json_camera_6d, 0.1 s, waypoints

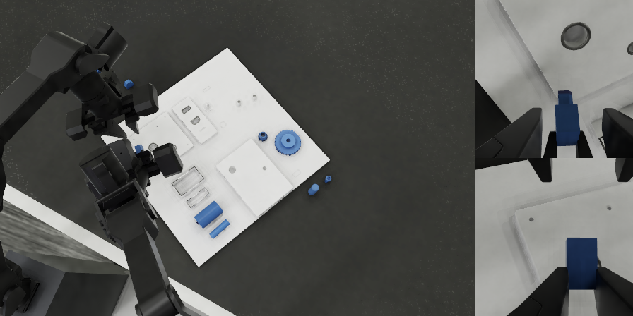R -210 -5 854, -9 -48 87, 94 -33 -9, 9. L -226 -55 840, 27 48 83, 94 -31 -12, 25. Camera 897, -1 -29 -96
{"right": {"position": [-0.210, -0.005, 0.854], "rotation": [-0.326, -0.812, -0.483, 0.941, -0.326, -0.087], "gripper": 0.009}, "left": {"position": [-0.226, -0.055, 0.840], "rotation": [-0.196, -0.820, 0.538, 0.944, -0.306, -0.123], "gripper": 0.025}}

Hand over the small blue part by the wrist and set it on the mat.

{"right": {"position": [-0.211, -0.005, 0.854], "rotation": [-0.328, -0.812, -0.483, 0.940, -0.328, -0.087], "gripper": 0.003}, "left": {"position": [-0.224, -0.047, 0.847], "rotation": [-0.193, -0.819, 0.541, 0.944, -0.305, -0.126], "gripper": 0.025}}
